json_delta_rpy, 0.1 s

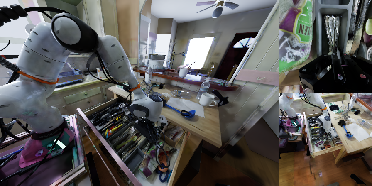R 461 -326 -148, -1 0 -100, -8 100 0, 10. Camera 162 -539 405, 59 67 -46, 76 -65 3

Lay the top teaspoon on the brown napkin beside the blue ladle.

{"arm": {"position": {"x": 0.0, "y": 0.0, "z": 0.3}}}
